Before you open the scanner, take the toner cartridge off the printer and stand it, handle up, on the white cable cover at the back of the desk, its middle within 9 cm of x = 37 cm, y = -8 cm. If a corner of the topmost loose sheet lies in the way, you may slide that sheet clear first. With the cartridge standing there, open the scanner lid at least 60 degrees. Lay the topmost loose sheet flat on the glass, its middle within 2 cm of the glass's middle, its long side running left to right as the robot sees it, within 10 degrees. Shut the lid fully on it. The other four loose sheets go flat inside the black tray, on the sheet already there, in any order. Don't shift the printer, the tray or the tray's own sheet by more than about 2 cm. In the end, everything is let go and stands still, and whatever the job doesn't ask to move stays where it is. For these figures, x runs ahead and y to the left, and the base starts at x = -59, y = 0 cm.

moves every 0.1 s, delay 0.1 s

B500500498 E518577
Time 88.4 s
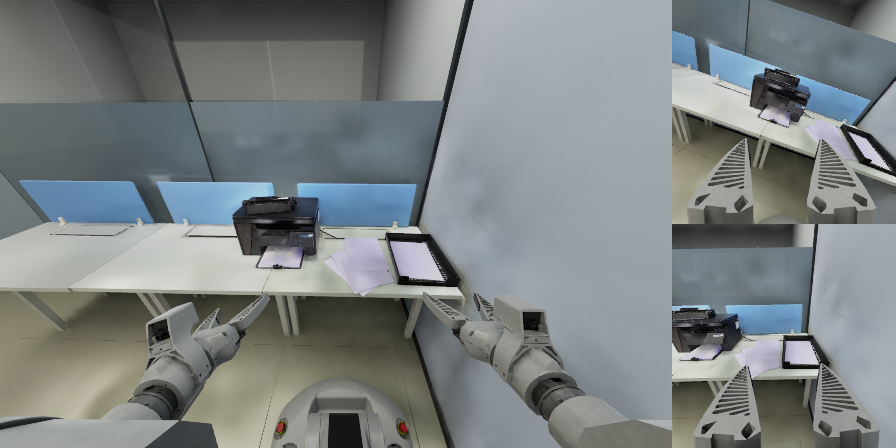C530 R573602337501535594600500498119e548563175 L440607334499539592594470514119e457561173 E501533

E518578
E507534
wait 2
L499498520497503507494
L497496539494506513494
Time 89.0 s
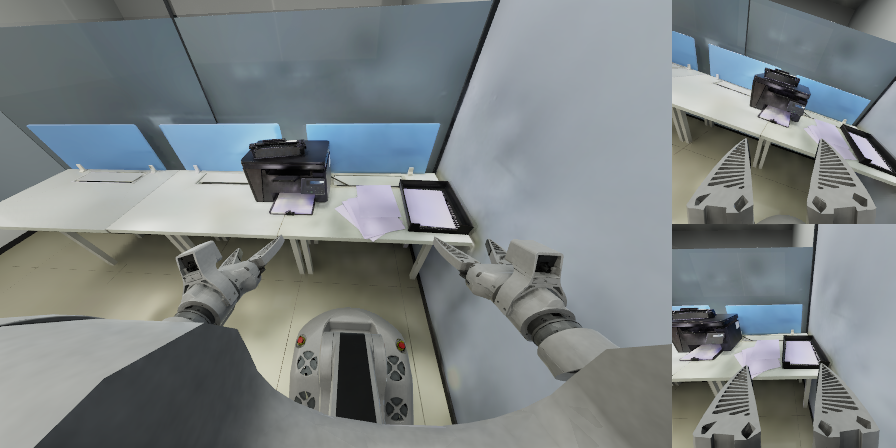C545 R576598331506535594600500494119e544559171 L443603336503540591595471509118e450560177 E503545

L499488551494509516491e449596592
L499486554494509517494e447586619
L499485556498509518491e425548608
L498485539498506511494e422510574
L493491538494506513500e404484587
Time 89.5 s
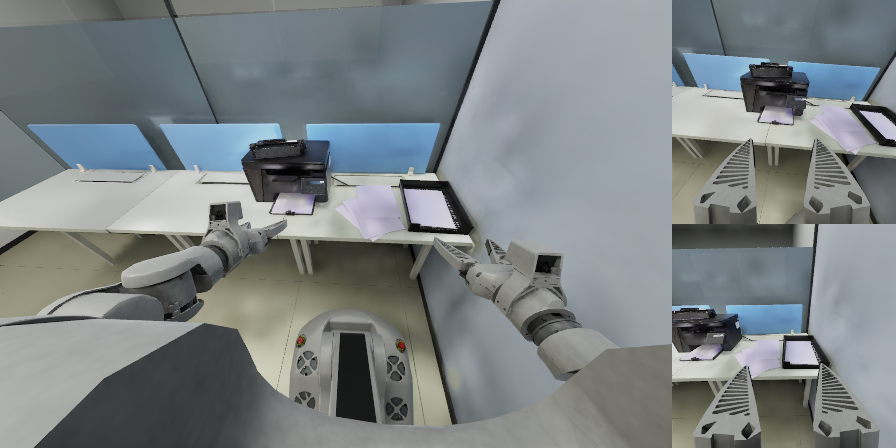C545 R576598331506535594600500494119e544559171 L443602356504550586600494499102e428591214 E503545

L491492547491507518493e388457608
L485490559489509523493e352385622
L476486565488510527491e355322634
L464490566485508531494e388311635
L449491560483506534490e426321622
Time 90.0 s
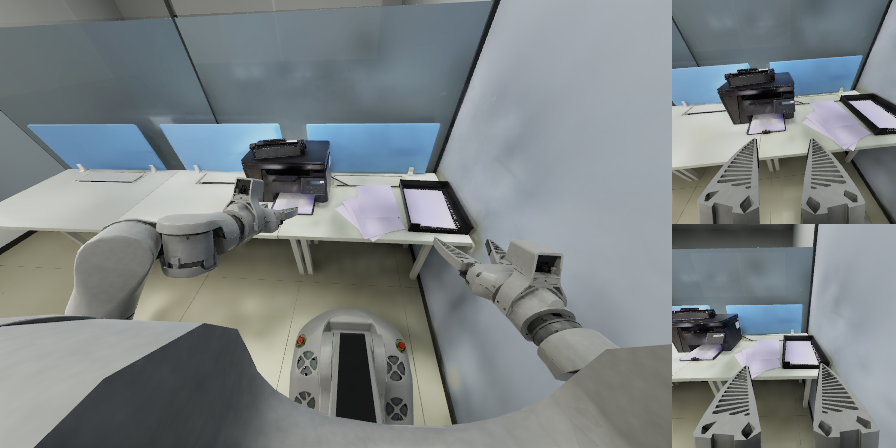C545 R576598331506535594600500494119e544559171 L454599370513554583598505481089e396576241 E503545

L431486557485504536494e457342604
L418474552489503535492e480371574
L423462544493504530495e494408549
L443459530495508524492e500439531
L467460519496512518495e502459521
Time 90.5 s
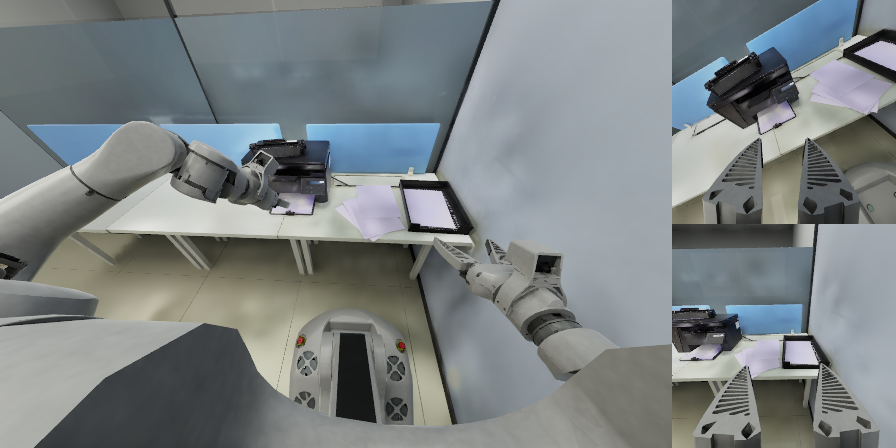C545 R576598331506535594600500494119e544559171 L442599384502572569585536461074e381534274 E503545

L484464510497513513493
L490473503496514512495
L489468501497514511492
L488461501498515511495
L489459498498516511493e500450489
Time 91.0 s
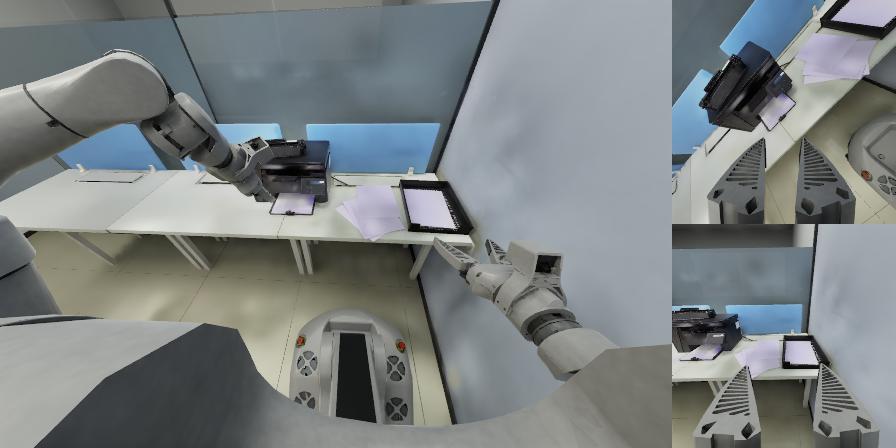C545 R576598331506535594600500494119e544559171 L436592383501581559561546436059e381512280 E503545

L490459495497517512495e500460488
L491457493497519512492e499470487
L492459491496519513495e499479488
L494466486494520513493
L494470483492520513495
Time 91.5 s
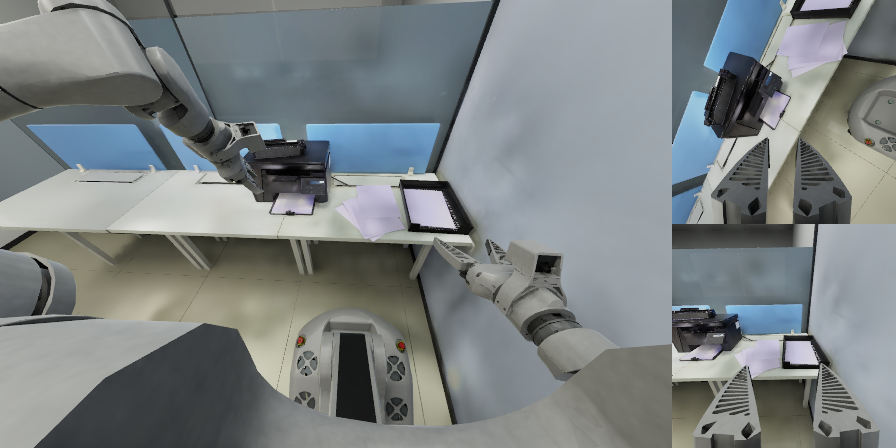C545 R576598331506535594600500494119e544559171 L432582381501584554539549422048e381500277 E503545

L493474483492519513494
L492477484493517512500
L493481490496512509500
L496487496498508505500
L498493498499505503500
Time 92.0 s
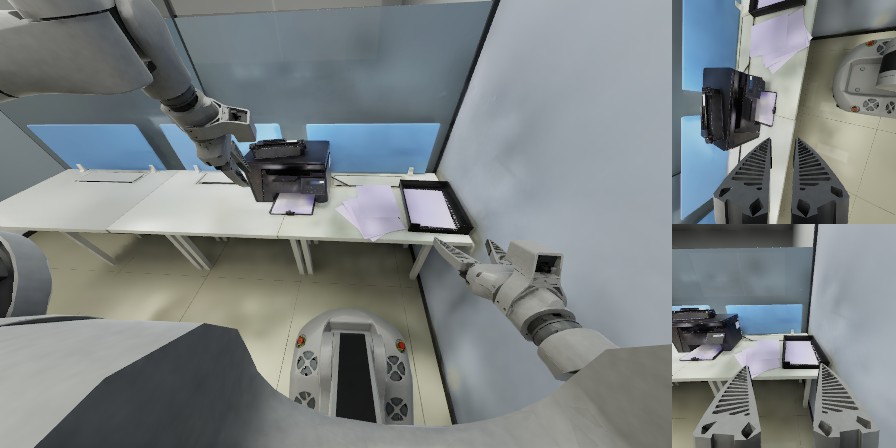C545 R576598331506535594600500494119e544559171 L430573375498590544508544411041e381496274 E503545

L498496499499503502500e501491497
L499498499e501491497
L501488506
L501495503
hold
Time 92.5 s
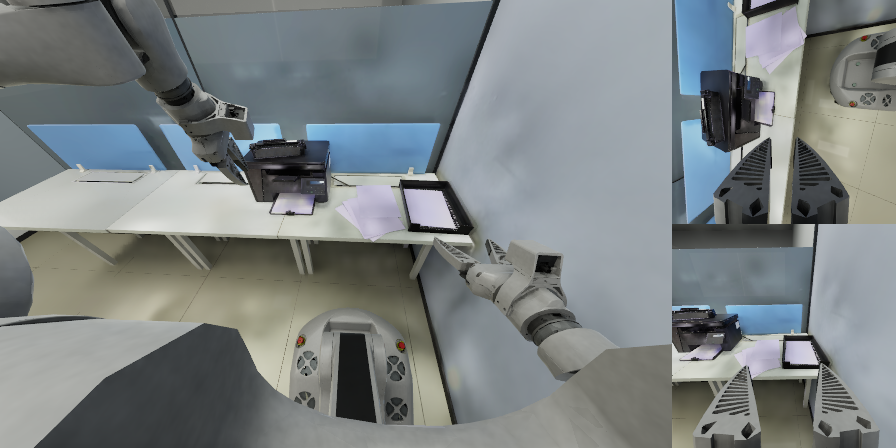C545 R576598331506535594600500494119e544559171 L429572374498590543505543410041e382494274 E503545

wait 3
B505500501
B510500501
B515500502
B519500502
B522500502
B522500502
B523500502
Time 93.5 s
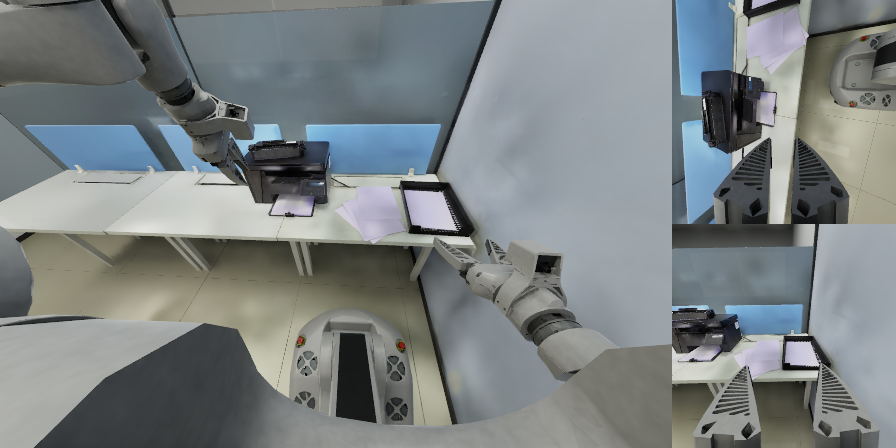C545 R579599333506535594600500494119e547560172 L432573376498590543505543410041e384496275 E503545

B522500502
B522500502
B522499502
B522499502
B523499502
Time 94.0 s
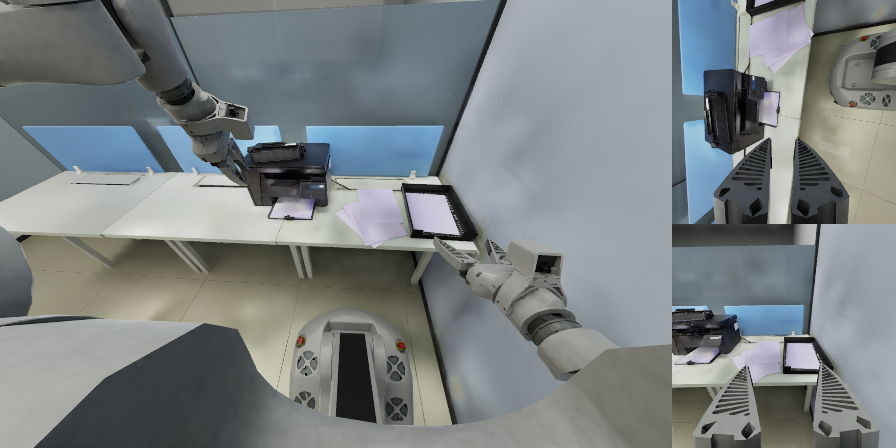C545 R578600331506535594600500494119e546561171 L430574374498590543505543410041e383497273 E503545

B523499502
B523499502
B523499502
B522499503
B522499503
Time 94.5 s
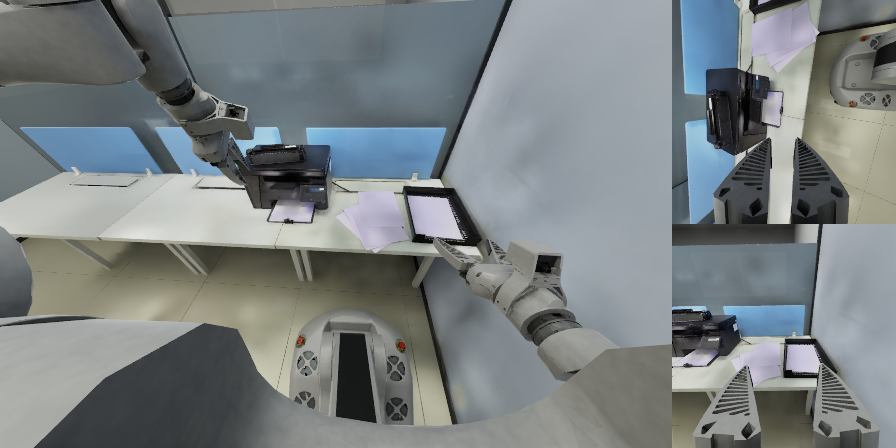C545 R575598335506535594600500493119e542560175 L428573378498590543505543410041e380495278 E503545

B522499503
B522499502
B522499502
B522499502
B522499502
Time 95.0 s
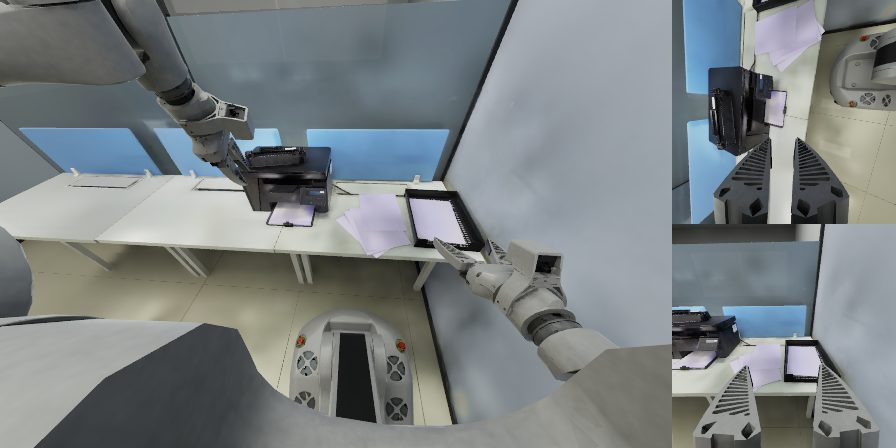C544 R578598332506535594600500493119e546560171 L432573376498590543505543410041e384495275 E503545

B522499502
B522499502
B523499502
B523499502
B523499502
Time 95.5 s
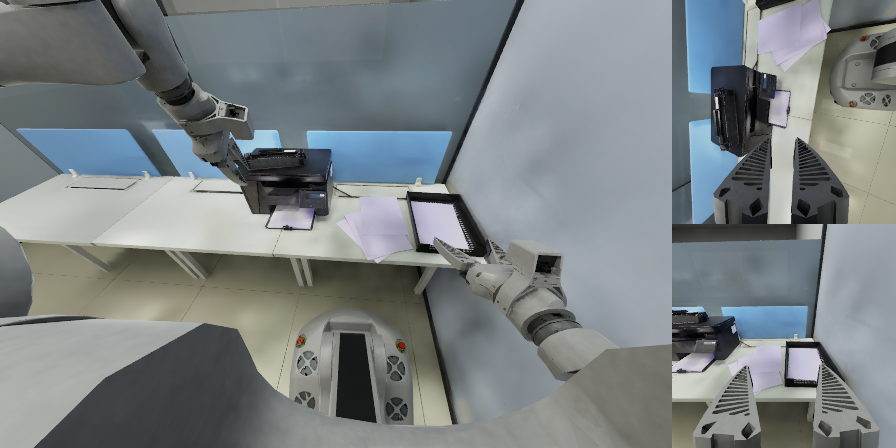C545 R579600331506535593600500493119e546561171 L432574375498590543504543410041e384496274 E503545

B523499503
B522499503
B522499503
B522499502
B522500502
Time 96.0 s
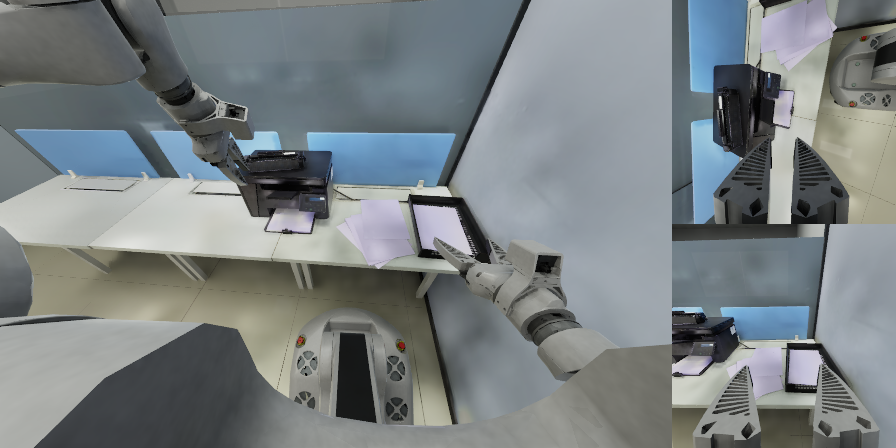C545 R572597332506535594600500494119e540558172 L425571375498590543505543410041e378494275 E503545

B522500502
B522500502
B522500502
B522500502
B523500502
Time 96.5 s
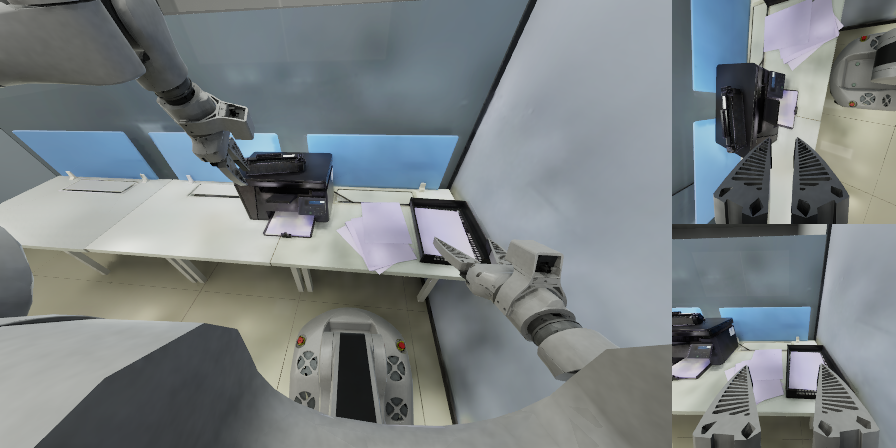C545 R578600334504535594600500495119e548561173 L430574375497590543506543410041e384496273 E503545

B523500502
B523500503
B523500503
B522500502
B522500502
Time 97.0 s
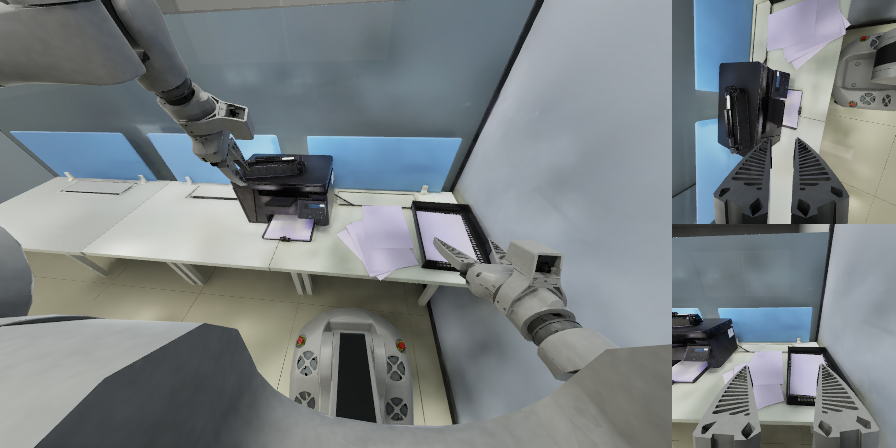C544 R577598333505535594600500494119e546560172 L429573375498590543505543410041e382495274 E503545

B522500502
B522501502
B522501502
B522501502
B523501502
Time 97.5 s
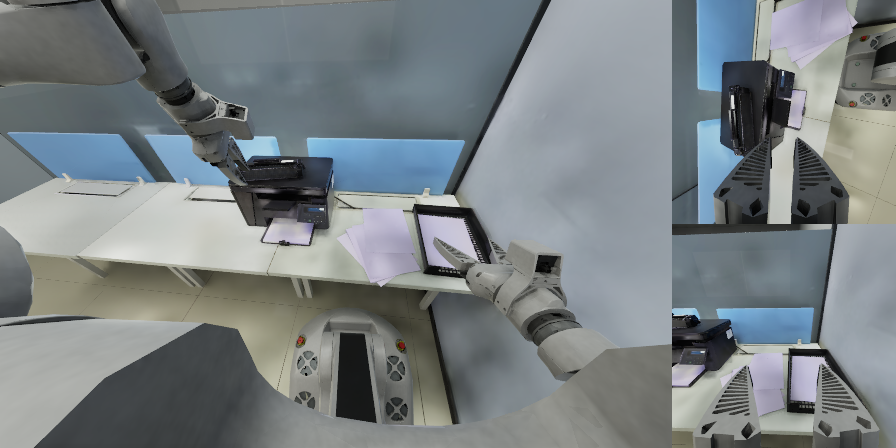C545 R580598332506535594600500494119e548559172 L433572375498590543505543410041e385494275 E503545

B523501503
B523501503
B523501502
B522501502
B522501502
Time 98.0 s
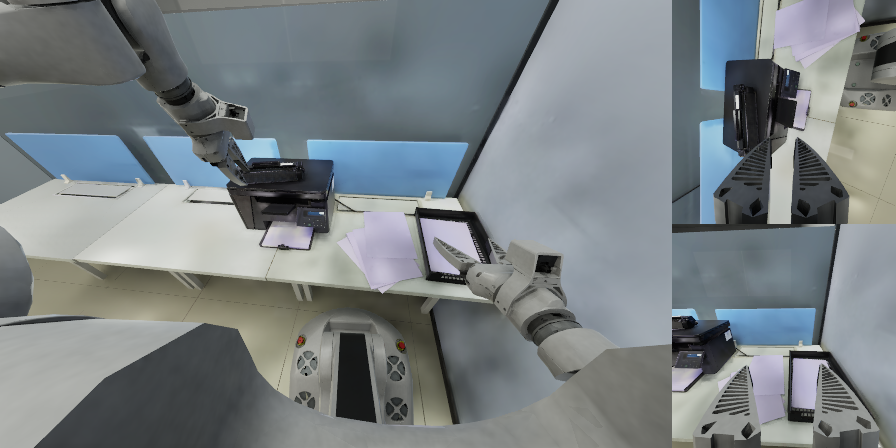C546 R578601329506535594600500493119e545562169 L431575373498590543505543410041e383497272 E503545

B522501502
B522501502
B522501503
B523501503
B523501502
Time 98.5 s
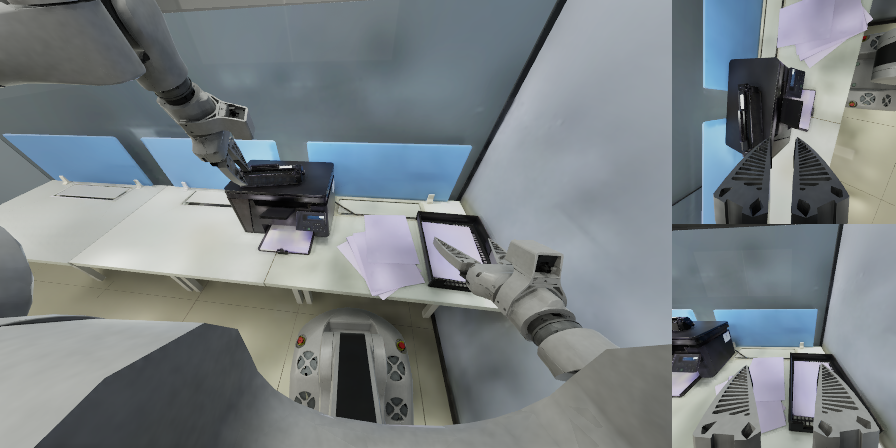C545 R579600333505535594600500494119e548561173 L431574375497590543505543410041e384496275 E503545

B523501502
B523501502
B522501502
B522502502
B522502502
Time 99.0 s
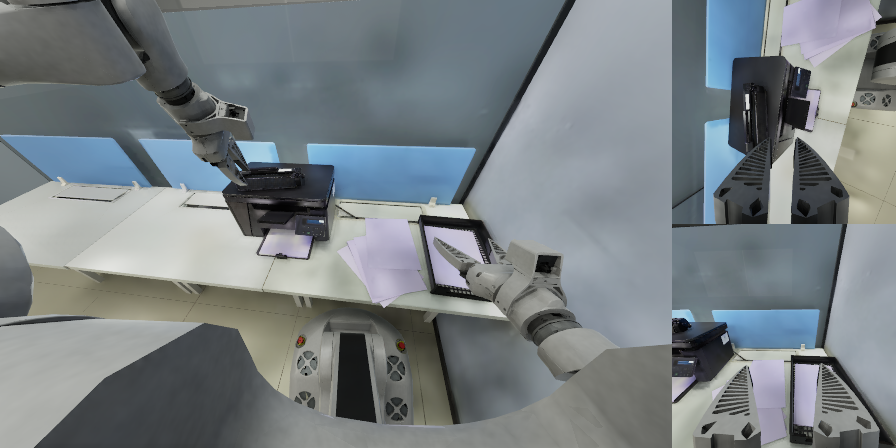C544 R576597332507535593600500493119e543558172 L430571376498590543504543410041e381493276 E503545

B522502503
B522501503
B523501502
B523501502
B523501502
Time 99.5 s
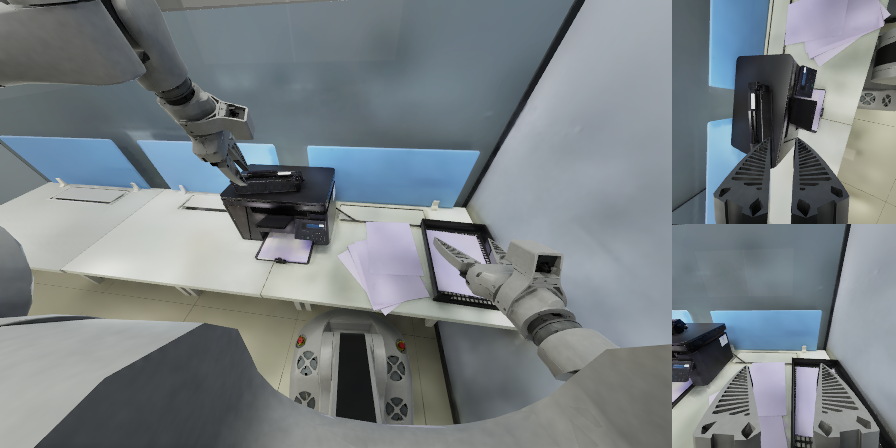C545 R580599332506535594600500494119e548560171 L433573375498590543505543410041e385495274 E503545

B523501502
B522501502
B522501502
B522501502
B522501503
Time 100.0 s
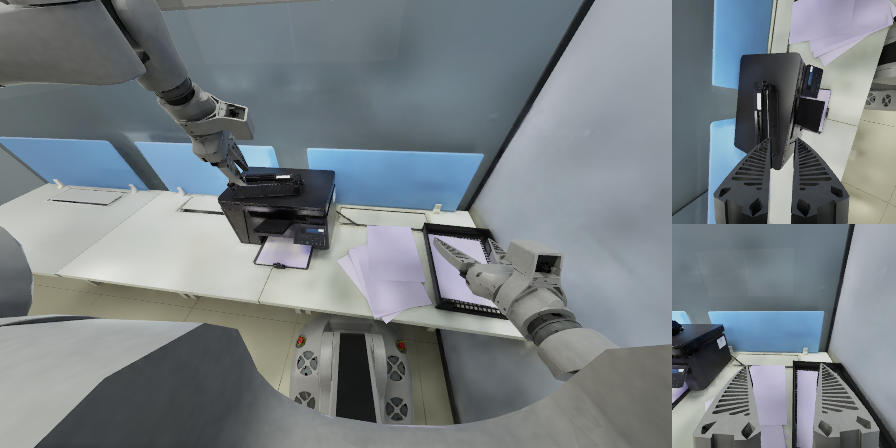C545 R577600333506535594600500494119e545562172 L430575376498590543505543410041e382497275 E503545

B522501503
B523501503
B523501502
B523501502
B523501502
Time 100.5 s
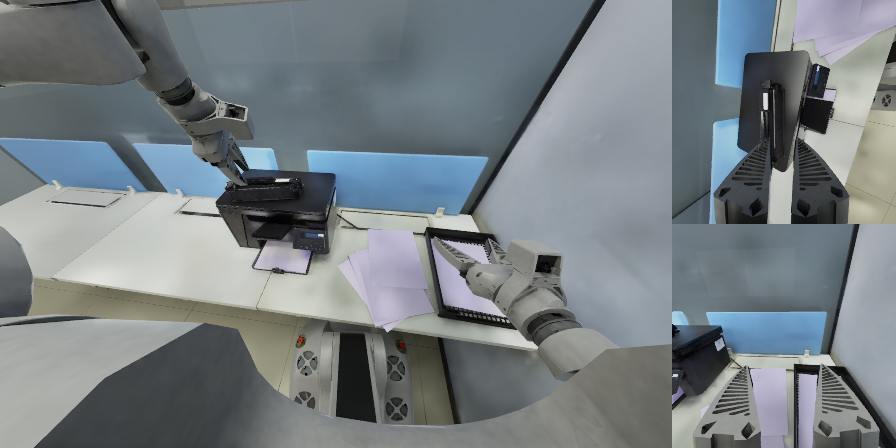C544 R579597333506535593600500493119e546559173 L432572377498590543504543410041e384494276 E503545

B522501502
B522501502
B522501502
B522502502
B523502502
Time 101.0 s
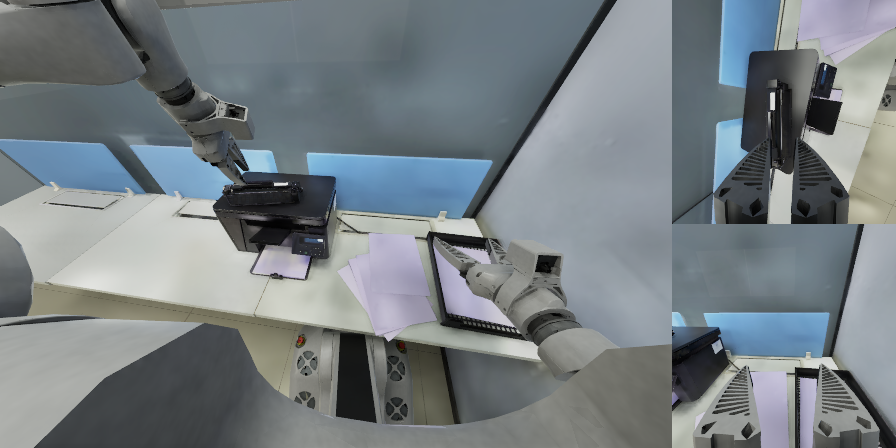C545 R578600333504535594600500495119e548561172 L430575373497590543506543410041e384497272 E503545

B523501503
B523501503
B523501502
B522501502
B522501502
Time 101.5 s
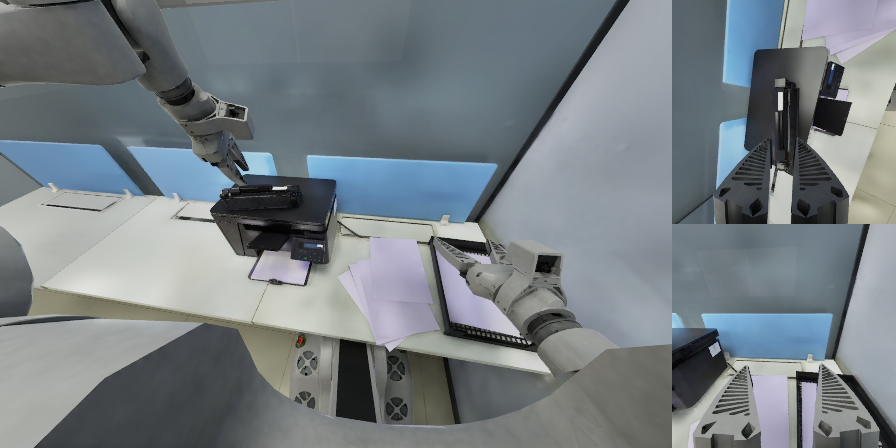C545 R580601334505535594600500495119e550562172 L432575375497590543506543410041e386497273 E503545

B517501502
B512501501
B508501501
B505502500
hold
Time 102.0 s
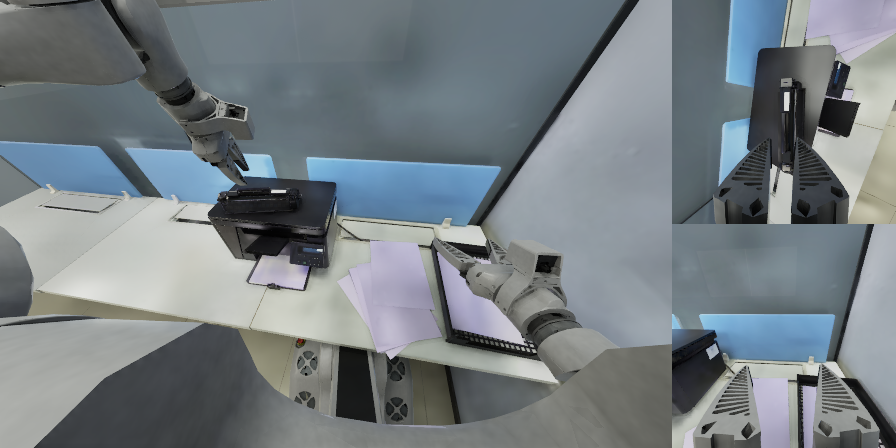C545 R575601326506535594600500494119e543562166 L428575370498590543505543410041e381497269 E503545

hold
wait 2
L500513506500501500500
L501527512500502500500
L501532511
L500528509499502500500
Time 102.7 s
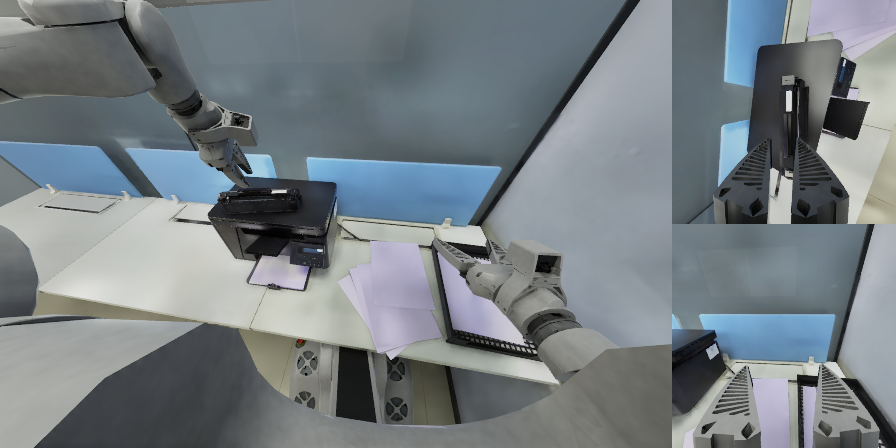C545 R575601326506535594600500494119e543562166 L429581373498590544504544410041e381498271 E503545

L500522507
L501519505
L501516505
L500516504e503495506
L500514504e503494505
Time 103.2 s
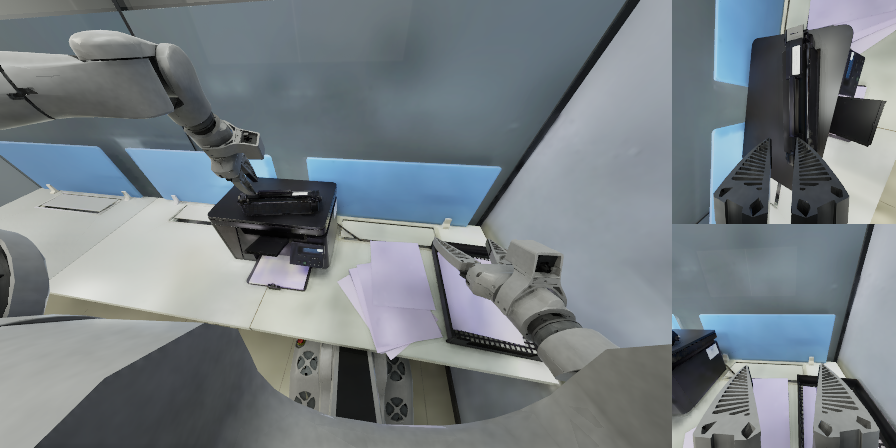C545 R575600326506535594600500494119e543562166 L429590377499590544502544410041e382500274 E503545

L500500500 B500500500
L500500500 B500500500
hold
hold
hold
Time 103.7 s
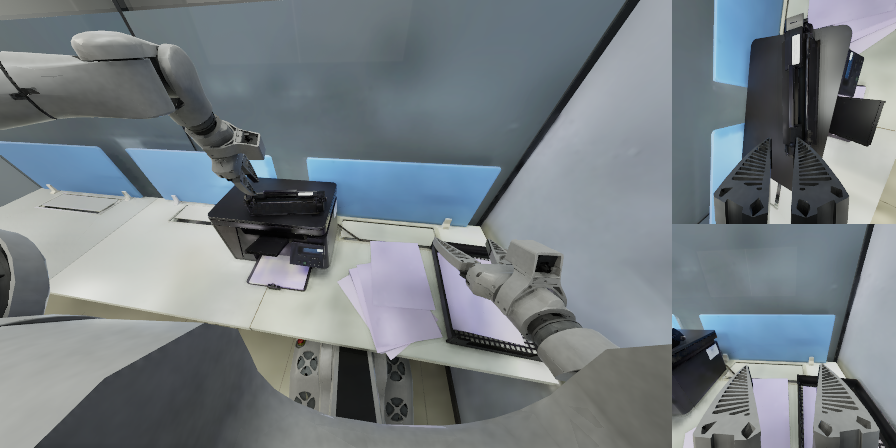C545 R575600326506535594600500494119e543562166 L429589377499590544502544410040e382500274 E503545

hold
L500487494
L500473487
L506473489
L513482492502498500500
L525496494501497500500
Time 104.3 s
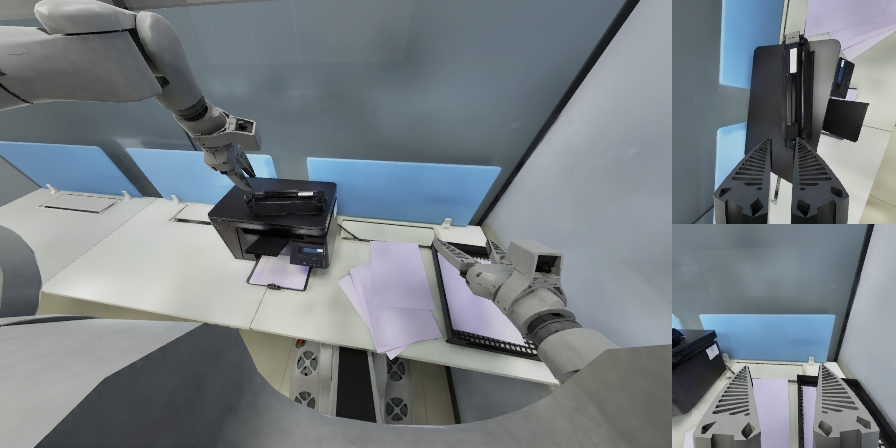C545 R575600326506535594600500494119e543562166 L431581372499590543503543410040e383497274 E503545

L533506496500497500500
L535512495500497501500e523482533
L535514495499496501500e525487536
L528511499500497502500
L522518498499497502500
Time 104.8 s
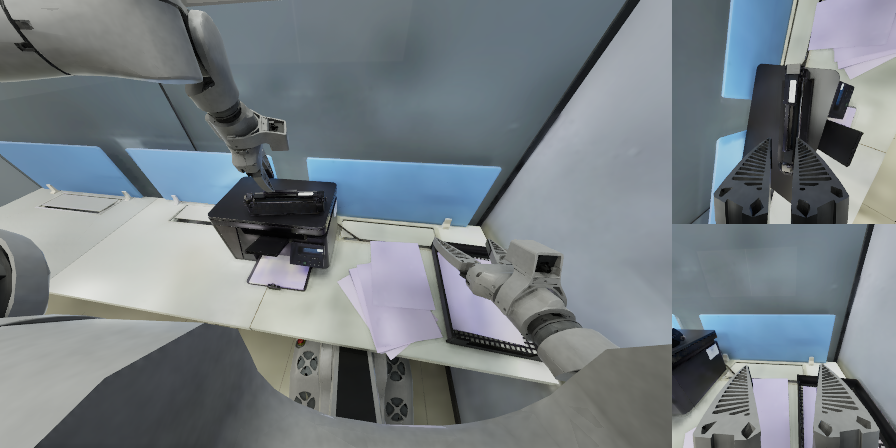C545 R576600326506535594600500494119e543562166 L448585369497590543510543410040e391490285 E503545

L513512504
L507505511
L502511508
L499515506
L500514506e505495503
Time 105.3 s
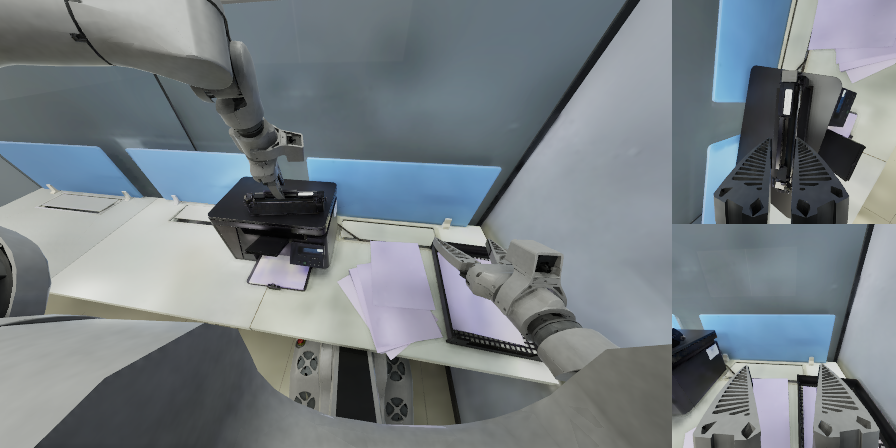C545 R576600326506535594600500494119e543562166 L452590371495590543511544411040e398486291 E503545

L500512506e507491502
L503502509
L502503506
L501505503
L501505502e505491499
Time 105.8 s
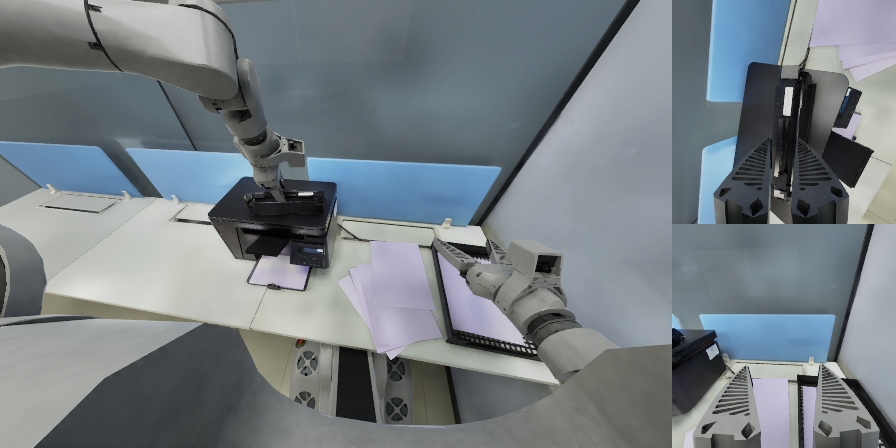C545 R576600326506535594600500494119e543562166 L451594373494590543511544411040e400484292 E503545

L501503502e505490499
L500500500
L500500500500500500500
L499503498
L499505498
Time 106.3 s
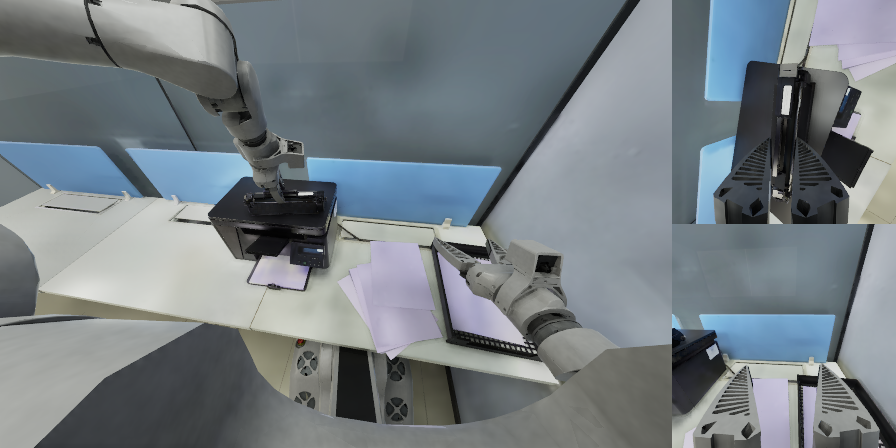C545 R576600326506535594600500494119e543562166 L451595373494590543511543410041e401483292 E503545

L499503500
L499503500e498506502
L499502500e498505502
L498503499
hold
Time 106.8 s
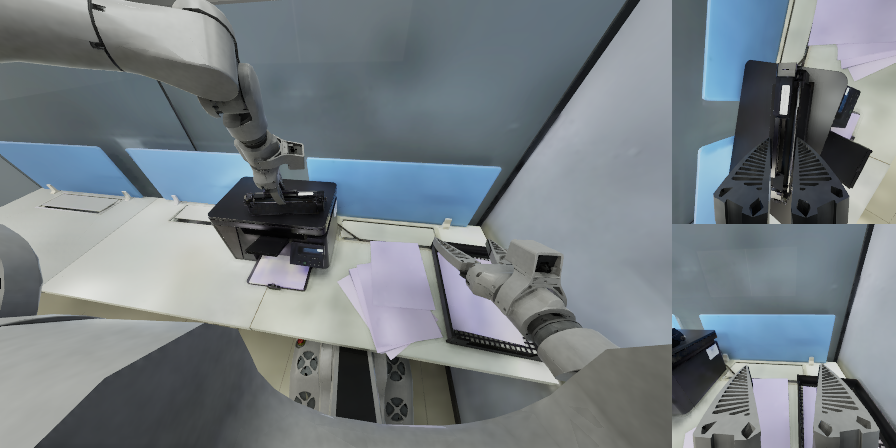C545 R576600326506535594600500494119e543562166 L450596372494590542512543410041e400483292 E503545

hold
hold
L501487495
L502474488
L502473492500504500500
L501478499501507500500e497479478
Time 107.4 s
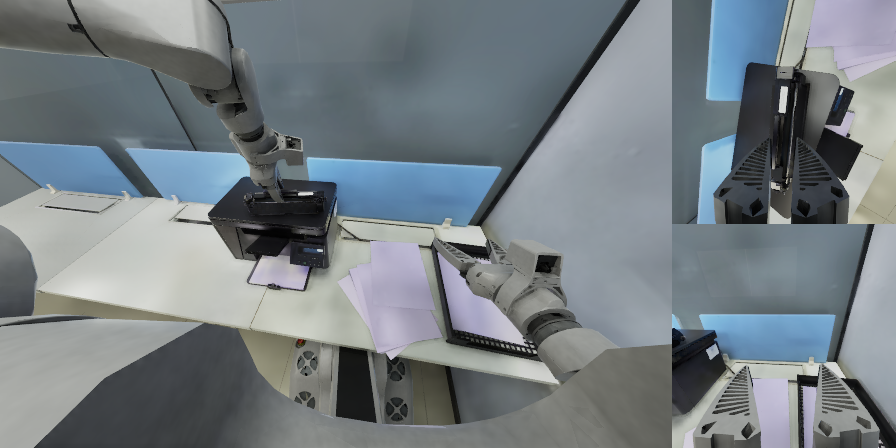C545 R576600326506535594600500494119e543562166 L450590369494591541510542410041e399481289 E503545

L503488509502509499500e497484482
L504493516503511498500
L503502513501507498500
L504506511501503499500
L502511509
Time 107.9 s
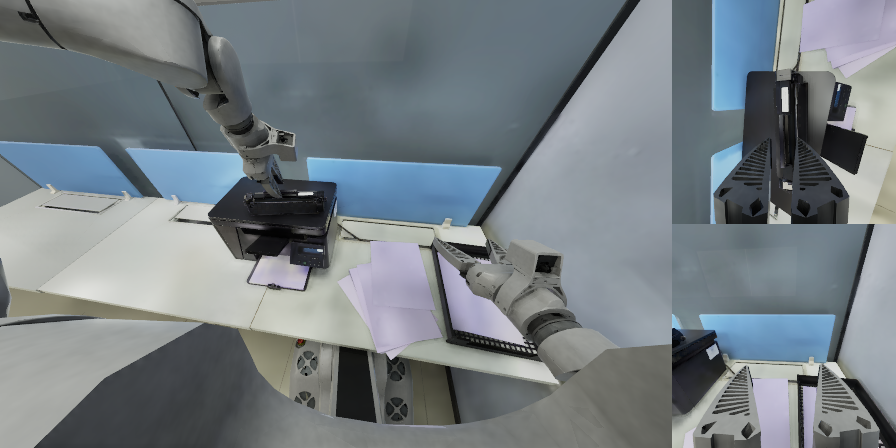C545 R576600326506535594600500494119e543562166 L450589373500590543499543410041e398478284 E503545

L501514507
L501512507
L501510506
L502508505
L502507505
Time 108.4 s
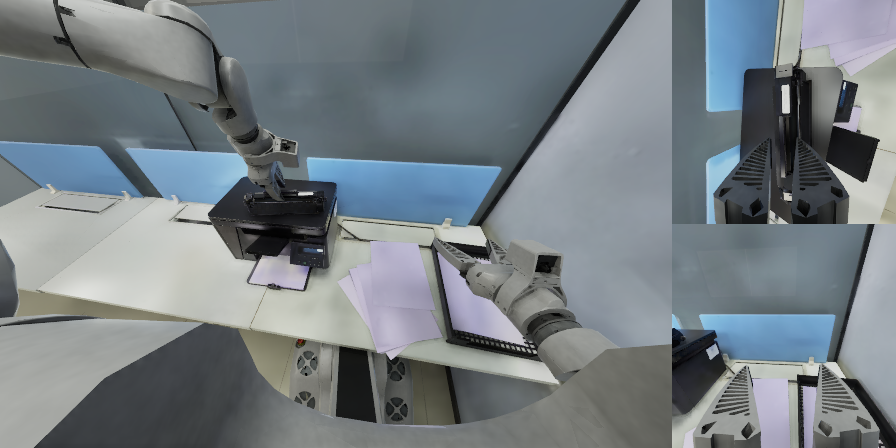C545 R576600326506535594600500494119e543562166 L450594375500590543499543410041e399479287 E503545

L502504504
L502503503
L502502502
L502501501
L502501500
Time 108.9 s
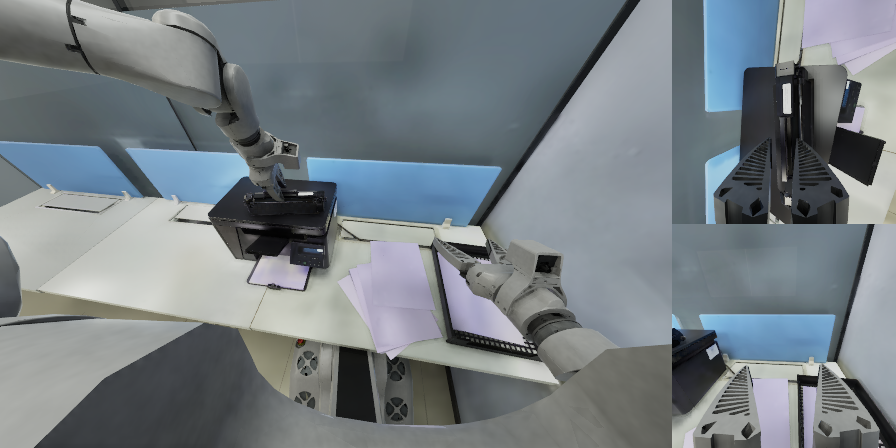C545 R576600326506535594600500494119e543562166 L450595376500590544499544410040e399480288 E503545

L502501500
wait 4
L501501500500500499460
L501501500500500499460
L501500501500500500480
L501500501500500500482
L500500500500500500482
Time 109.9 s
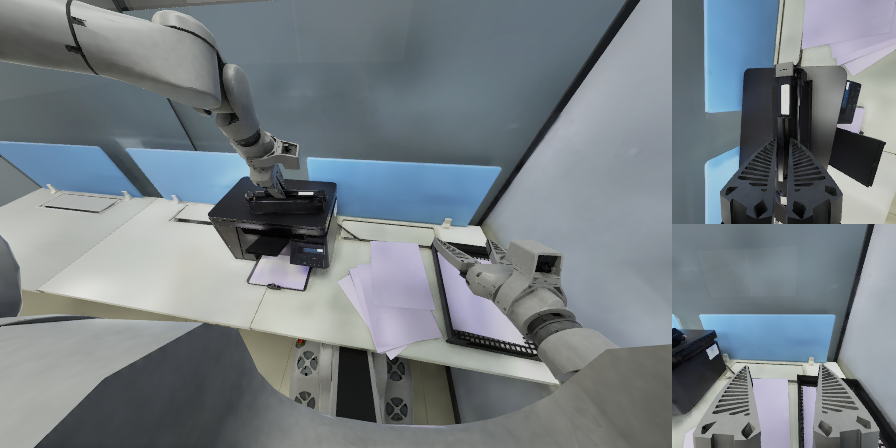C545 R576600326506535594600500494119e543562166 L451596376501590544499544410018e399480288 E503545

L500500500500500500483
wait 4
L501492500
L502483500
L502479502
L502478504
L501484504
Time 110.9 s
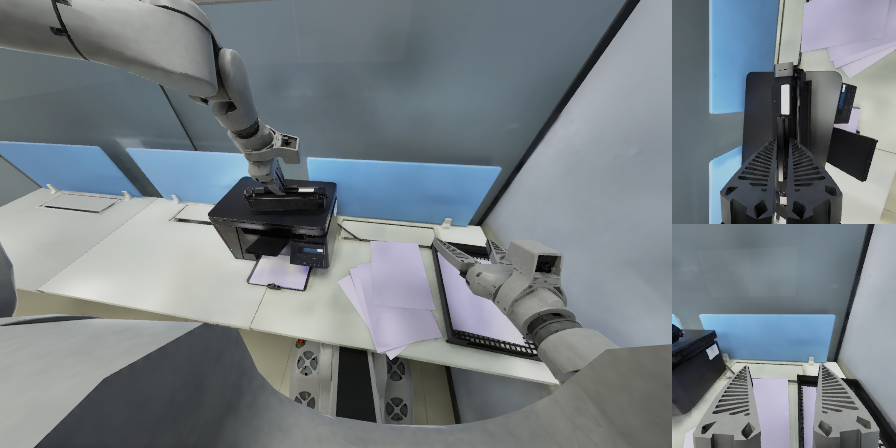C545 R576600326506535594600500494119e543562166 L452591375501590543498543410017e399478286 E503545

L500488504
L499493503
L499495504
L499497503
L500497503
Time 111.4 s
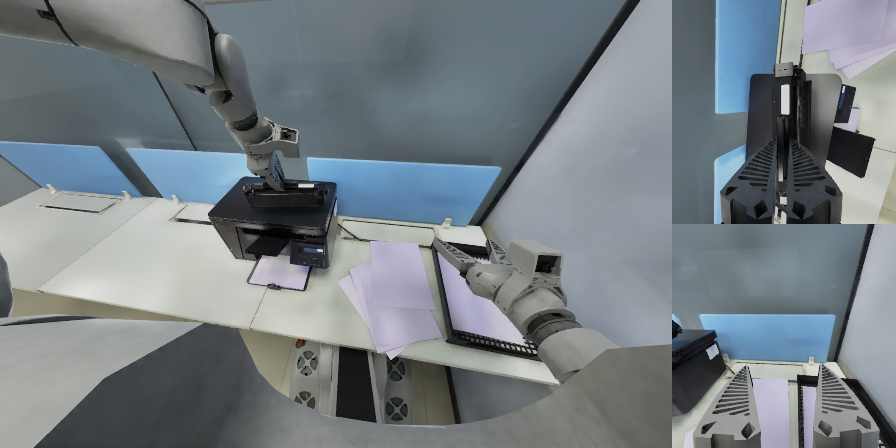C545 R576600326506535594600500494119e543562166 L452588375501590543498543410017e400476285 E503545

L500497503
L500497503
L499498503
L499499502
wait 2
B500500494
B500500488
B499500484
B499500481
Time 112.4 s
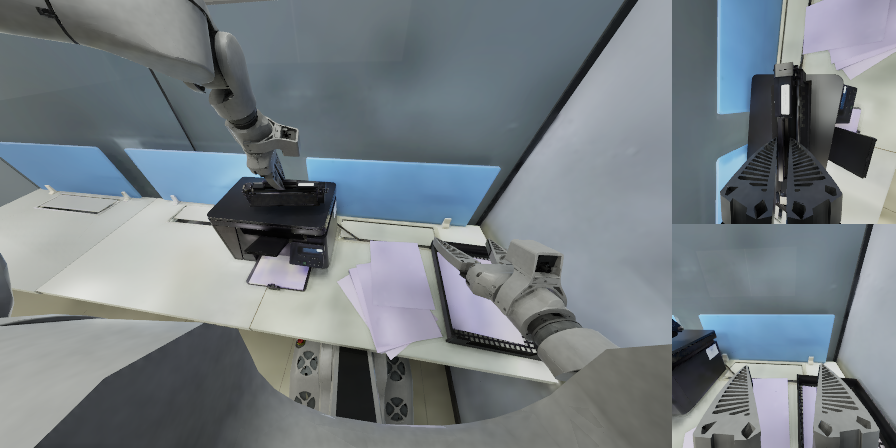C545 R576600326506535594600500493119e543562166 L452587376501590543498543410017e400476286 E503545

B499500481
B499500481
B498500481
B498500481
B498500480
